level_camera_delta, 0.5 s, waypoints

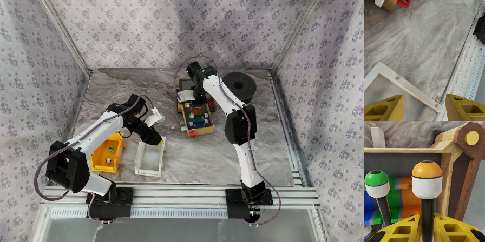R 65 827 563, -12 99 12, -18 -14 97, 10. L -104 797 355, 64 76 -13, 45 -50 -74, 36. Camera 952, 0 87 49, 100 0 0

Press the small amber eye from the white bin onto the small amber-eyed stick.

R507522491492498497490 L500501500499499501501
